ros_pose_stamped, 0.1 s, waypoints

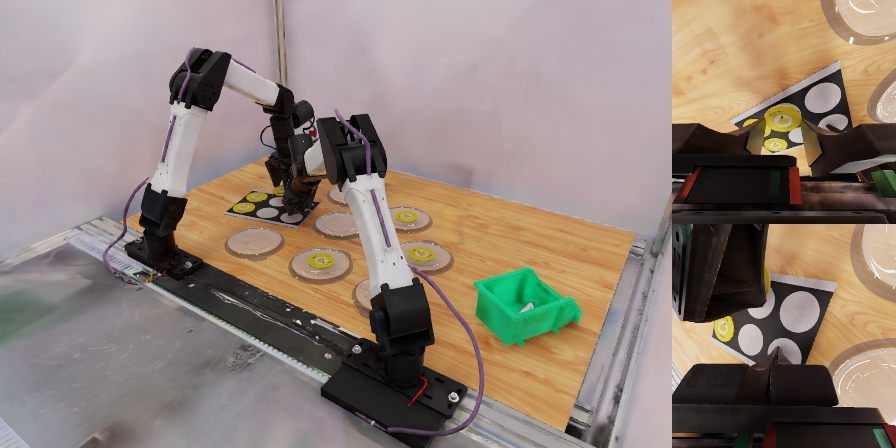R 337 214 21, 44 62 -65, 52 -76 -38, 0. L 400 294 44, 18 -4 -98, -27 -96 -2, 58. Camera -532 -560 621, 71 51 -49, 59 -81 0
right_pose: {position: {x: 0.3367, y: 0.2143, z: 0.0207}, orientation: {x: -0.887, y: -0.195, z: -0.308, w: 0.282}}
right_gripper: {position: 0.0000}
left_pose: {position: {x: 0.3997, y: 0.2942, z: 0.0436}, orientation: {x: 0.986, y: -0.137, z: 0.094, w: 0.005}}
left_gripper: {position: 0.0580}

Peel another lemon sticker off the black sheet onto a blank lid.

right_pose: {position: {x: 0.3440, y: 0.2253, z: 0.0518}, orientation: {x: -0.871, y: -0.186, z: -0.333, w: 0.309}}
right_gripper: {position: 0.0003}
left_pose: {position: {x: 0.4011, y: 0.2969, z: 0.0587}, orientation: {x: 0.987, y: -0.132, z: 0.090, w: 0.004}}
left_gripper: {position: 0.0516}
